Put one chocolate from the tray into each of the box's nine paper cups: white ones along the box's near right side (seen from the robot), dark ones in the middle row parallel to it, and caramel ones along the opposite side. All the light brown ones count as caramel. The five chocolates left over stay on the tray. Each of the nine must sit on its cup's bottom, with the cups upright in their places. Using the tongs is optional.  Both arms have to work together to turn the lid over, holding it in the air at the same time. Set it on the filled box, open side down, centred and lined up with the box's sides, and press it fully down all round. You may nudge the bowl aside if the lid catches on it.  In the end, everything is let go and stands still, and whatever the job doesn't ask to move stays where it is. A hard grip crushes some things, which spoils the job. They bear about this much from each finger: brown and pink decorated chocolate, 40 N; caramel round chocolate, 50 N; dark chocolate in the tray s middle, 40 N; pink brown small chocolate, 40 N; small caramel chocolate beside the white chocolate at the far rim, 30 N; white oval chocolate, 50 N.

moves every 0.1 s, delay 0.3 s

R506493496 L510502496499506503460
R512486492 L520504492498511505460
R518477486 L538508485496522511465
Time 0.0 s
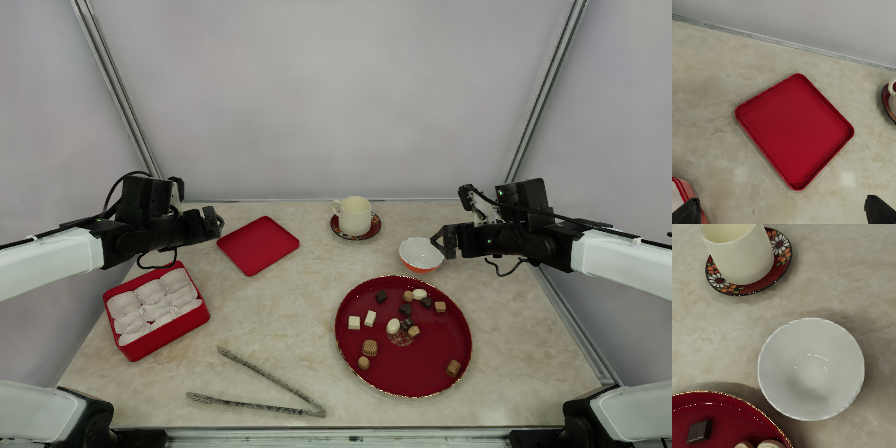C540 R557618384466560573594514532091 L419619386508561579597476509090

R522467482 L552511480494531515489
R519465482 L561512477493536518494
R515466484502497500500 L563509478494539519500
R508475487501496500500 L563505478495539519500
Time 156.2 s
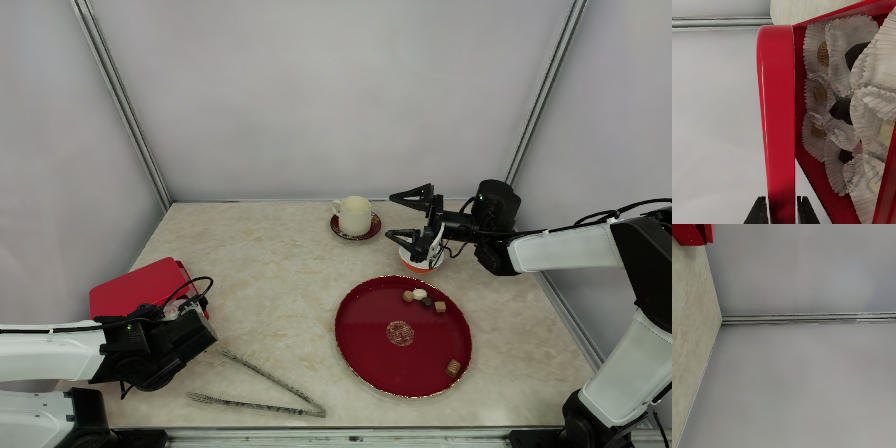C540 R521604376402495520505400499090 L397637345444524579513597480015

L504506503
L504504503
L503503502
L503501502
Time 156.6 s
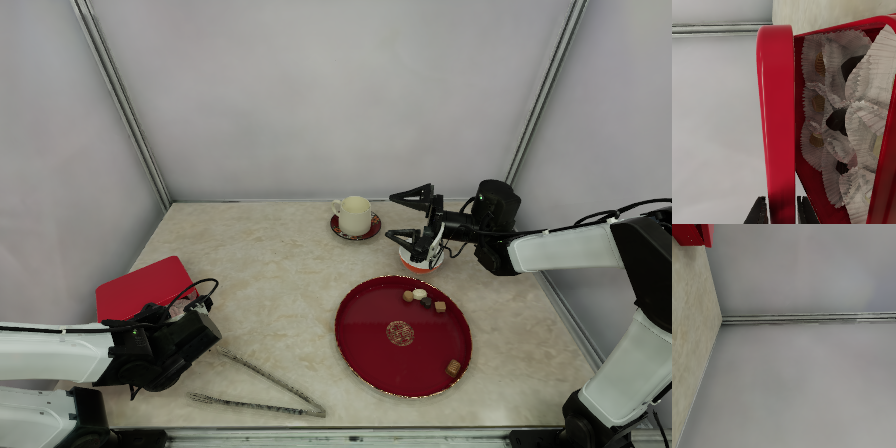C540 R521604376402495520505400499090 L398639346445523580512597481015

L503499503503500498490
L503499503503500498490
L503499503503500498490
L502498502502500498490
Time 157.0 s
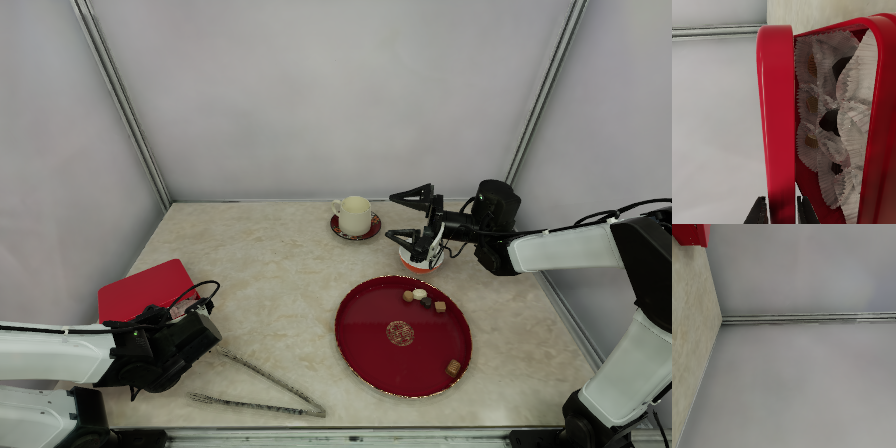C540 R521604376402495520505400499090 L399640346445524580511597479015

L502498502
L501498501
L501498501
L501498501
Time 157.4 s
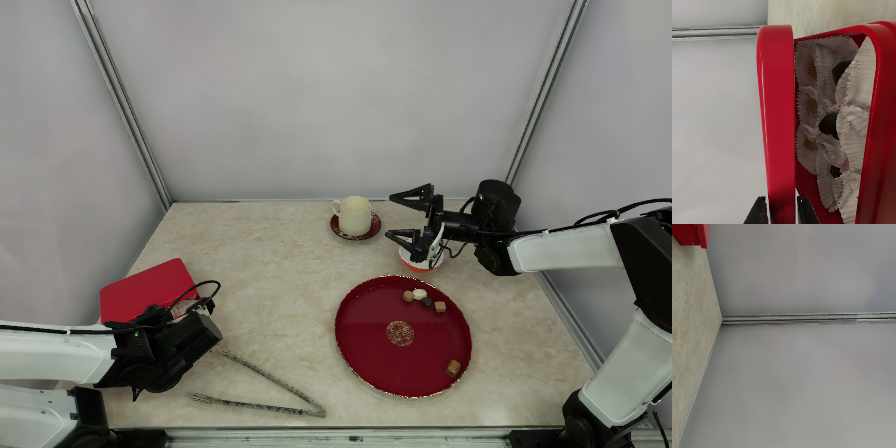C540 R521604376402495520505400499090 L399640346446524580512597480015

L501498501
L501498501
L500498501
L501498501
L501498501
L500498501
hold
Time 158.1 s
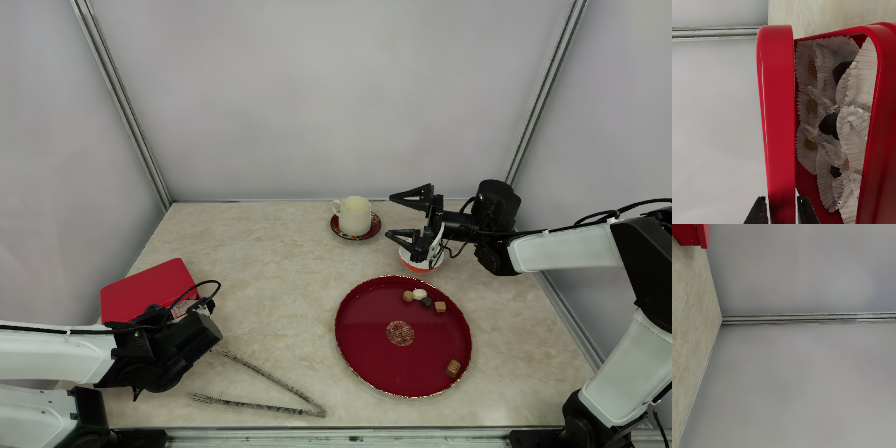C540 R521604376402495520505400499090 L399640346446524581512597480015

hold
hold
hold
hold
hold
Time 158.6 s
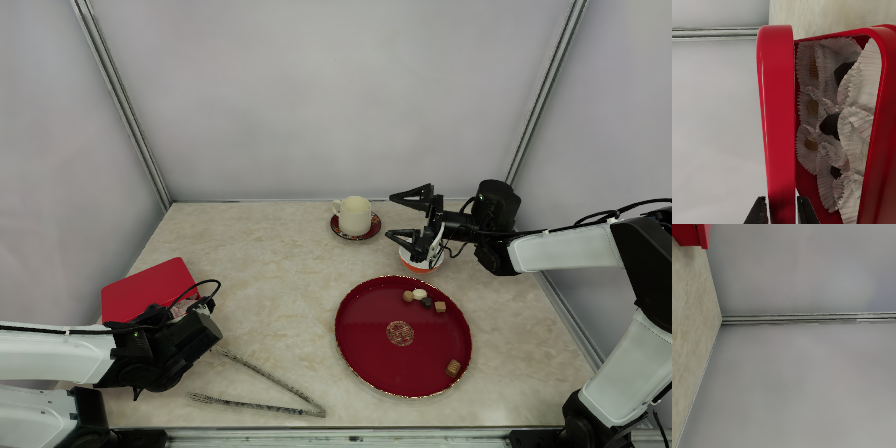C540 R521604376402495520505400499090 L399640346446524581513597480015

L503503498503500502490
L505506495506499504490
L505510493508499505490
L505509493509499505490
L503506493508499501490
L502503493506499500490
L501500494504499499490
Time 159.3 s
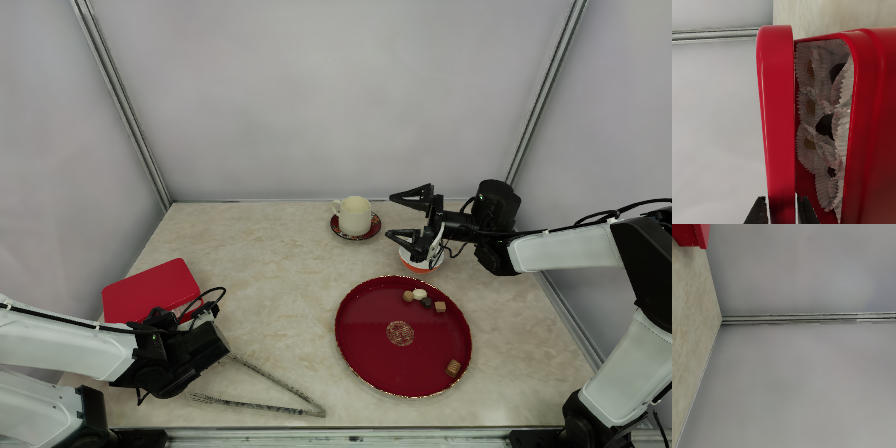C540 R521604376402495520505400499090 L401642346445518581508598484015

L499498495
L497497495
L497498496
L497499497
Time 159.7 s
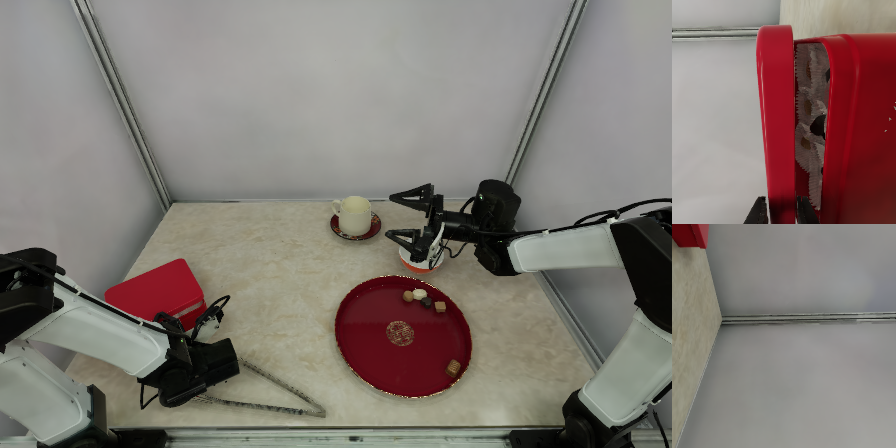C540 R521604376402495520505400499090 L403644345444514582509599489015

L497500497499500503490
L498499498499500503490
L499499499499501503490
L499499500499501503490
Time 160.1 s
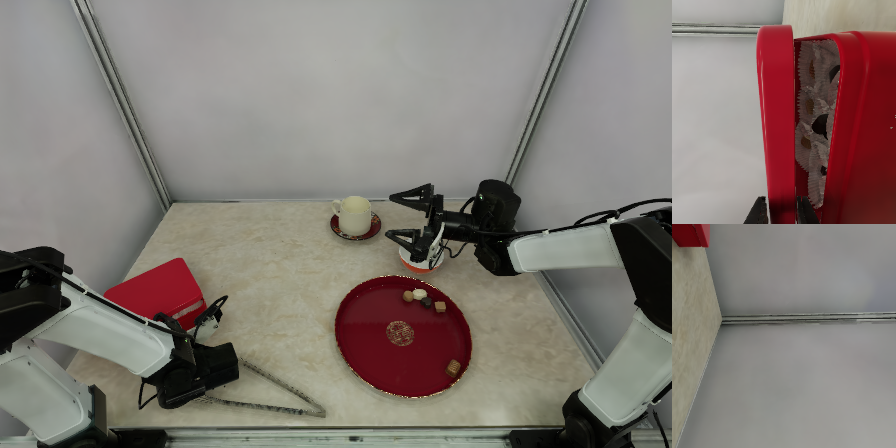C540 R521604376402495520505400499090 L402644344444513582511599491015

hold
hold
hold
hold
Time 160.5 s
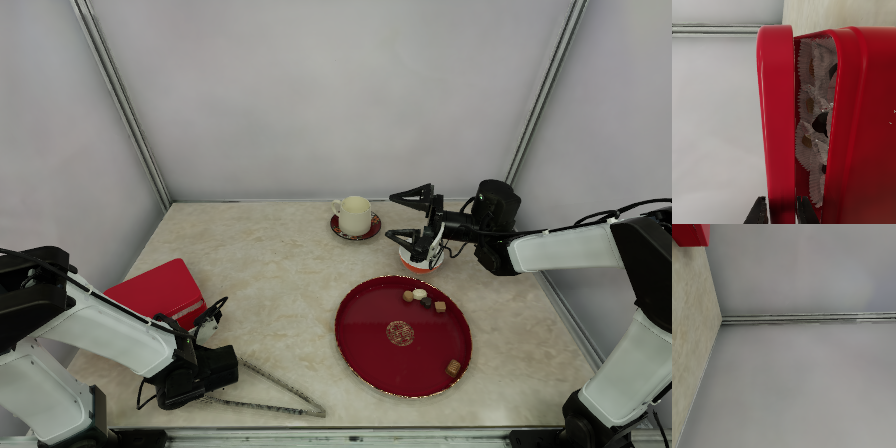C540 R521604376402495520505400499090 L402644344444513582509599490015

hold
hold
hold
hold
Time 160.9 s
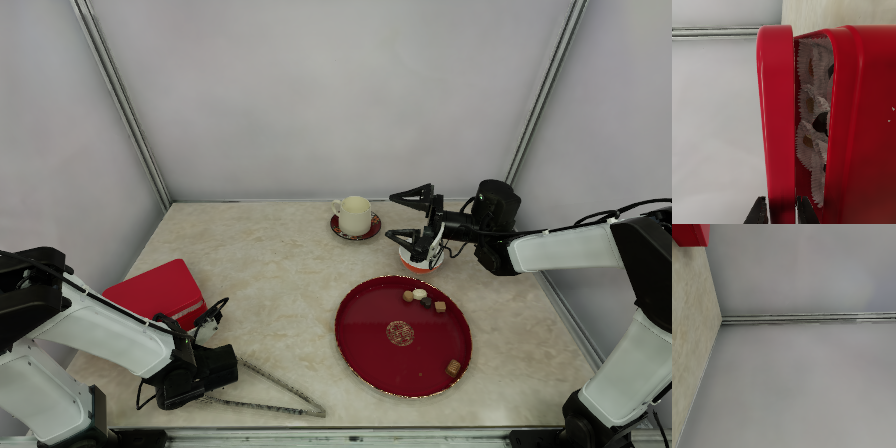C540 R521604376402495520505400499090 L402644344444513582508599489015

hold
L499498500501500500514
L500498500500500500505
L501497498
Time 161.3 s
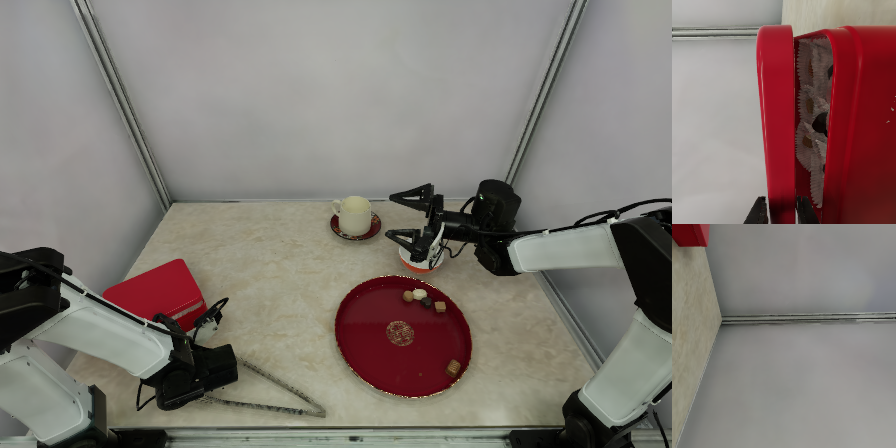C540 R521604376402495520505400498090 L402644344444513582508599490015

L502499496499499500495
L503498494
L506497493
L506491490
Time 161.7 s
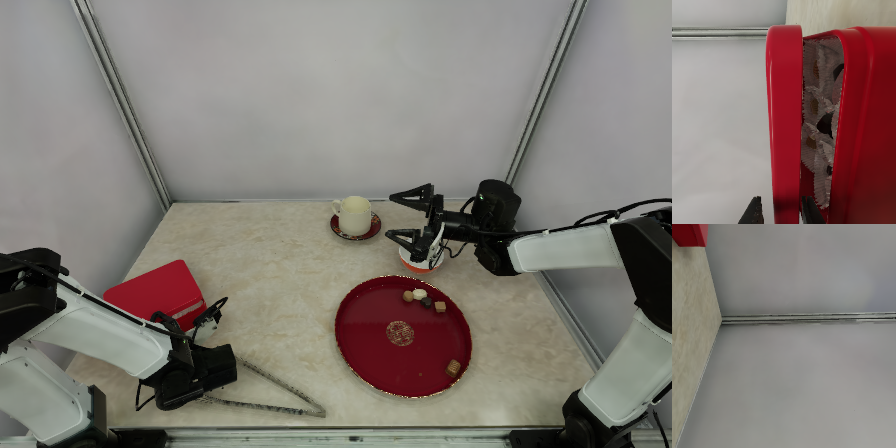C540 R521604376402495520505400498090 L402643344444511582508599491020

L505486487498498498500
L503479486497497499500
L500474485496495499500
L497470484495494500500
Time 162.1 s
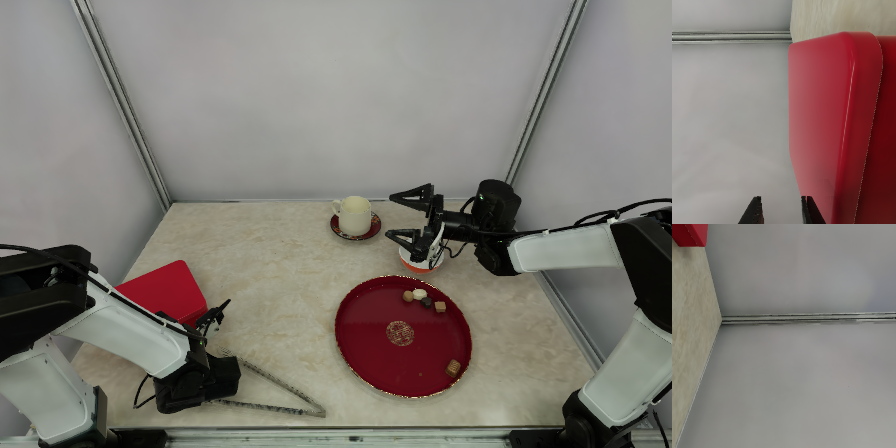C540 R521604376402495520505400498090 L405641342446509584507600493020

L496467484495493500500
L477480484490478494540
L459496484484464490540
L447513480476450479536
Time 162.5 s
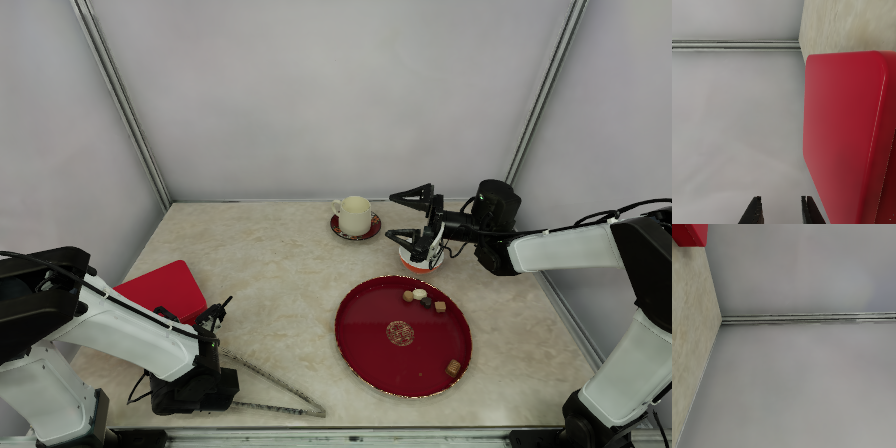C540 R521604376402495520505400498090 L408633340449509586508599494020

L446524474470443471511
L464528472468448461507
L482531474469455452500
L501525484476467445500
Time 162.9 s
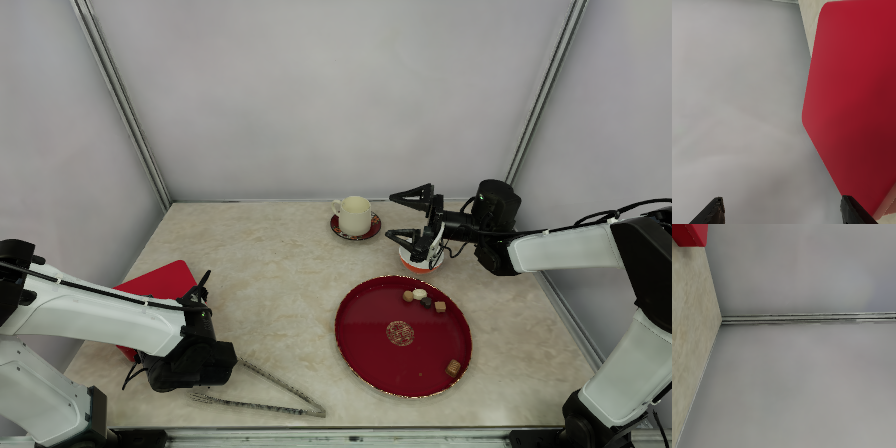C540 R521604376402495520505400498090 L398629338428524566524597492067

L514519494483475441500
L523503510495486439500
L528490523504494440500
L526477531513502447500
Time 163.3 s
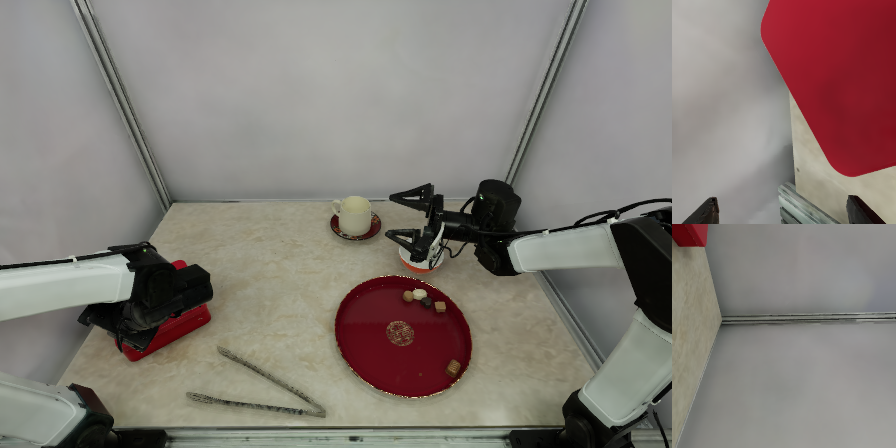C540 R521604376402495520505400498090 L387634333426564520566576499070

L525468535519508455500
L523466533521512465500
L521465531522514472500
L520470527519513479500
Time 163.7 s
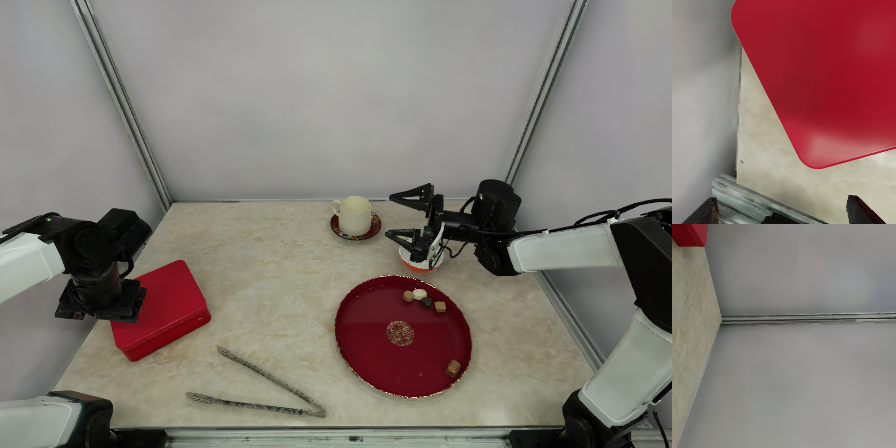C540 R521604376402495520505400498090 L386630336461591516592536517070

L519474525516512483500
L519480521512511487500
L518485519509509489500
L516487516507507491500
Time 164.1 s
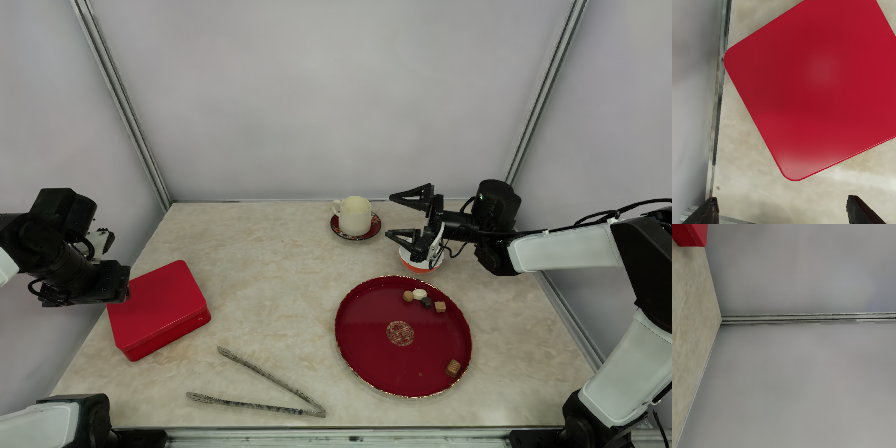C540 R521604376402495520505400498090 L386623341480592533597515518070

L515487515507506492500
L514487515507505492500
L514488515507505492500
L513490513506504492500
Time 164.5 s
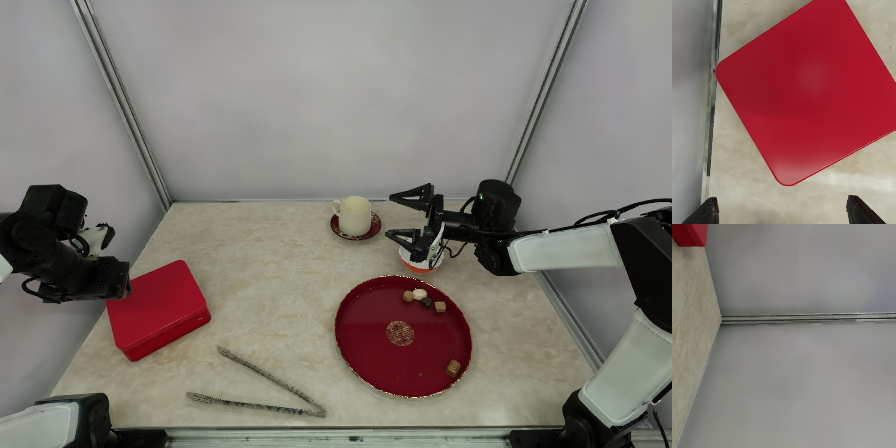C540 R521604376402495520505400498090 L387621342484592537598512515070

L511495509504504494500
L508499505501503495500
L505501502500502497500
L502501501
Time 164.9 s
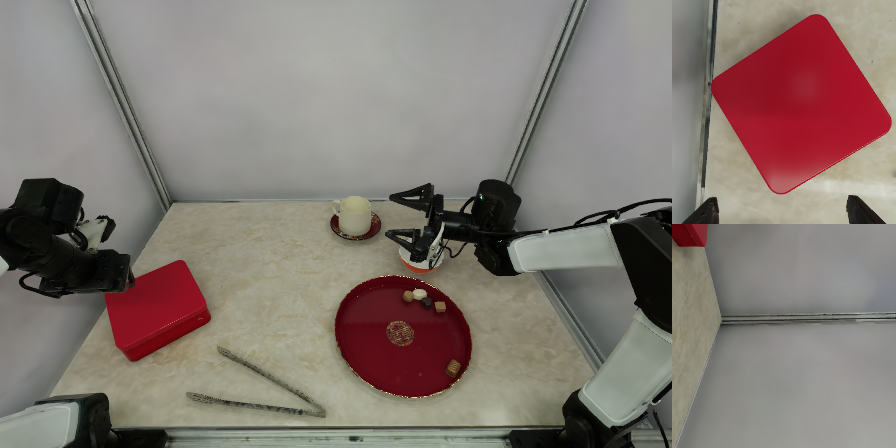C540 R521604376402495520505400498090 L389618345488590542599507512070

hold
hold
hold
hold
